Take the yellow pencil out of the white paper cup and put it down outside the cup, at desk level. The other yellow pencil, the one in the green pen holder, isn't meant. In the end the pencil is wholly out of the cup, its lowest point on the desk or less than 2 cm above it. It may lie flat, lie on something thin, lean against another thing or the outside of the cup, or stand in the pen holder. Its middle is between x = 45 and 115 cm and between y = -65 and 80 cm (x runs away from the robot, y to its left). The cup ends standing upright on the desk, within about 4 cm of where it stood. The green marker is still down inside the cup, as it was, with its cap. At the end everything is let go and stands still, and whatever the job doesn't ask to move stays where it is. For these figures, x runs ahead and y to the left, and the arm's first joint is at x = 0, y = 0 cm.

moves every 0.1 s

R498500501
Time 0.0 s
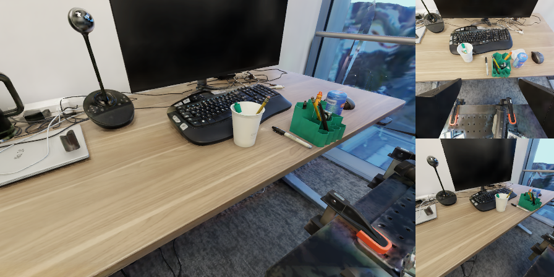C533 R585503331463566565587500549086

R494500506499500500500
R488499512497501499500
R481500518496501499500
R475503522495501499500
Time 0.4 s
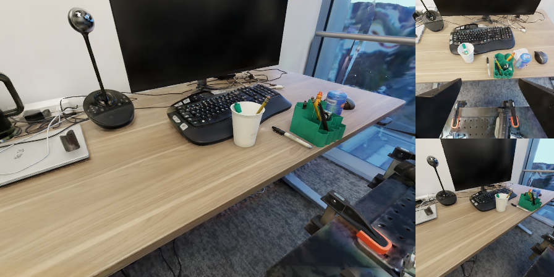C533 R579503337464570562587501549086

R469506525494501499500
R465511528493501498500
R461515529494501497500
R458522528494501496500
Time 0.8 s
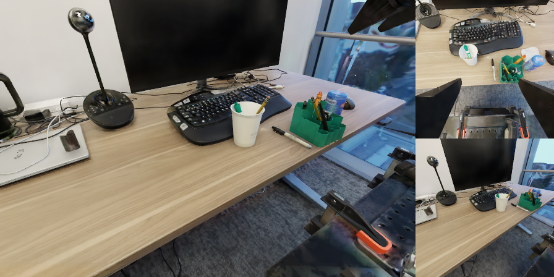C533 R565510348468576556588502548086

R456527526493502497500
R455532524493502497500
R457534520494502496500
R460537516495502496500
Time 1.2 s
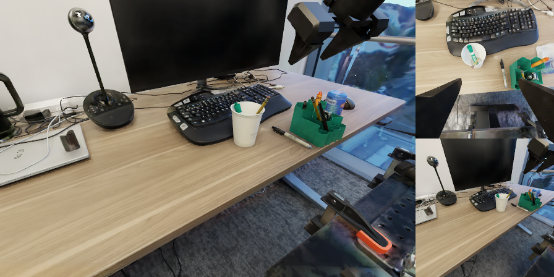C533 R550522356473582550589501546086

R464537512496501496500
R468534508496501497500
R475529506497501498500
R482522504498501498500
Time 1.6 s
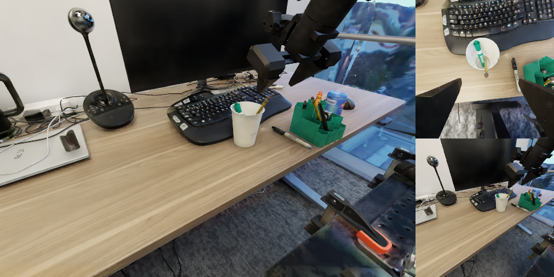C533 R536538359479587545590499544086

R489513502
R496505501
hold
hold
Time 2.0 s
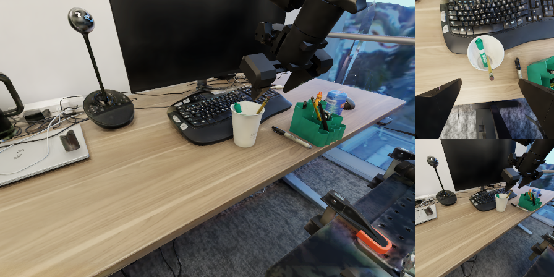C533 R535541360480587544590498544086

hold
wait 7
R499501501500500500492
R500502502500500500492
R499507504501500500480
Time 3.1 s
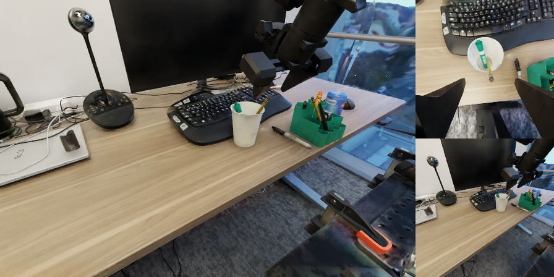C533 R535541360479587545590499544072

R499510505501499500486
R499511506501499501476
R500511506501499500492
R498511506500499500478
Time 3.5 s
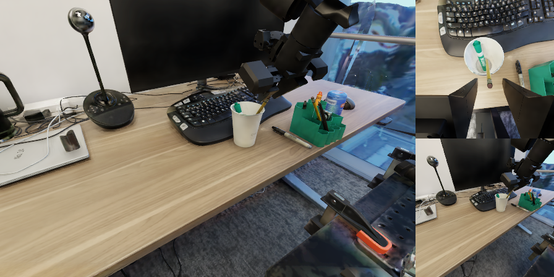C533 R534545363479586546590499544038

R498512506500500500495
R497511505500500500475
R498511505500500500488
R499507503499500500476
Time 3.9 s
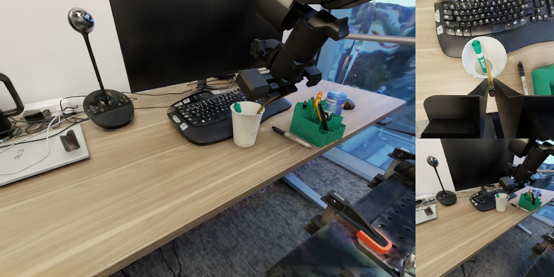C533 R533549365478586546590499544006

R499503500499500500493
R500501499500500499495
R500502499500499499495
R500499499500499500495
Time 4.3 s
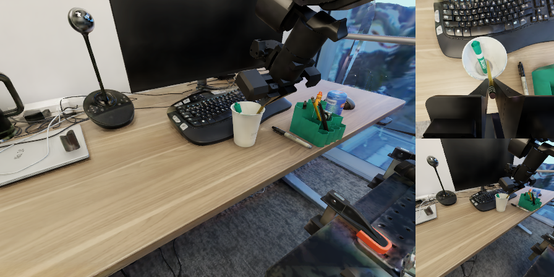C533 R533549365478586546590499544005

R501496500
R502492497501500500495
R502487496503500501495
R502487494505500502495
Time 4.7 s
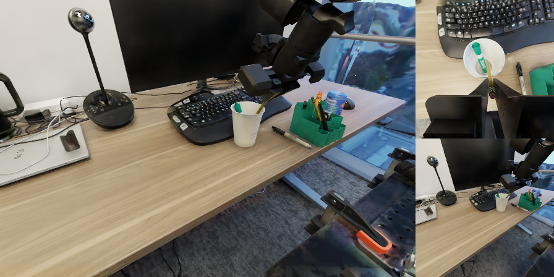C533 R534546364478585547590499544005

R503489493506500503495
R504490491506500503495
R505490490507500503495
R505491490508500504495
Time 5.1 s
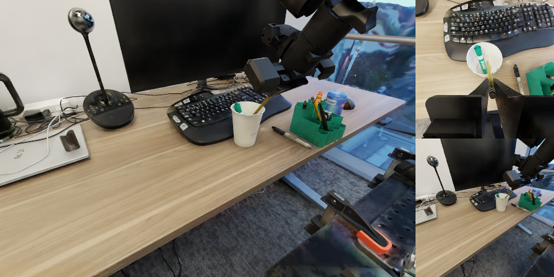C533 R535541361474580554590499544005

R504492489508499504495
R504493488509499504495
R504493489509500504495
R503496493506500503495
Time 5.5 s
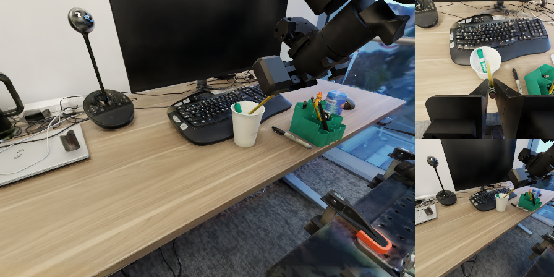C533 R537538356469570564589499545005

R502496493505500503495
R502495492507500503495
R502495492507500503495
R502494491508500504495
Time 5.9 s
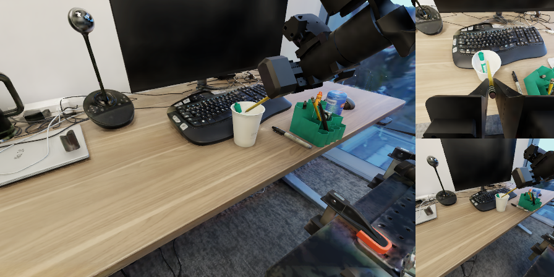C533 R537536353466563570590499544005

R502492489509500504495
R500491489509500504495
R498490489508499504495
R497488491506499503495
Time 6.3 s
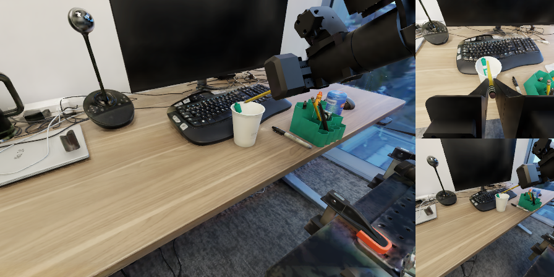C533 R537532350463553576589499545005

R497488493505500502495
R498493496
R499498498
hold
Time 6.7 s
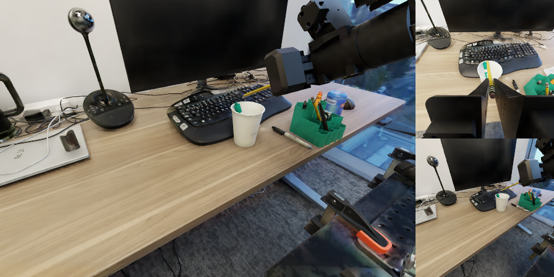C533 R536529348462549579589499545005

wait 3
R497501501
R487503505502498501495
R473509509503497502495
R460515512504495503495
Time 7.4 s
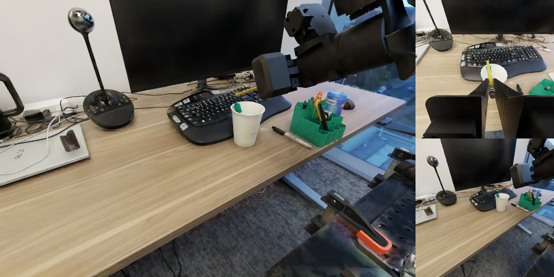C533 R530531351459545579589499546005

R452522514506494504495
R446528513507493505495
R444534511508493505495
R444539507508492505495
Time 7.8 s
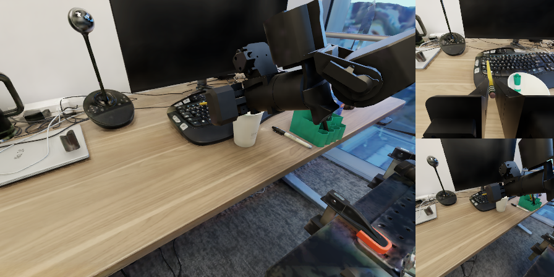C533 R509544356449535579584499555005

R447544502508492505495
R454546499507493505495
R461545495507494505495
R469543492507494505495
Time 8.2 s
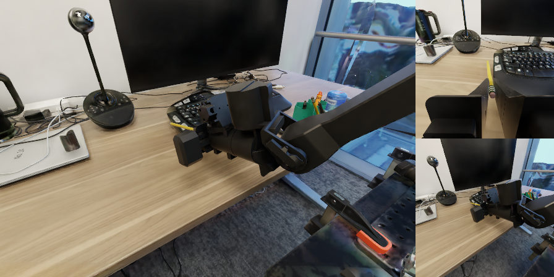C533 R493560355440525576579499562005

R476536491506495504495
R484528492504496503495
R491516495503498502495
R497508497
